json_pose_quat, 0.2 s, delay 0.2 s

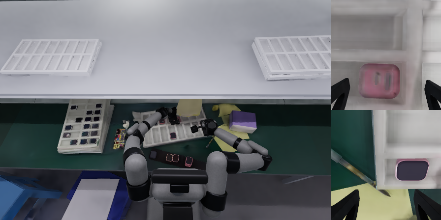R 411 -229 85, 3 -15 -99, 98 20 0, 58. L 534 -24 43, 7 -49 -87, -98 -19 2, 81. Camera -109 26 1220, 52 3 -85, 2 -100 -3
{"right": {"position": [0.411, -0.229, 0.085], "rotation": [0.060, 0.631, 0.772, -0.049], "gripper": 0.058}, "left": {"position": [0.534, -0.024, 0.043], "rotation": [0.171, 0.746, -0.615, 0.191], "gripper": 0.081}}

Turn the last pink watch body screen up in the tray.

{"right": {"position": [0.412, -0.228, 0.085], "rotation": [0.061, 0.631, 0.772, -0.048], "gripper": 0.060}, "left": {"position": [0.561, -0.035, 0.041], "rotation": [0.167, 0.743, -0.618, 0.196], "gripper": 0.082}}
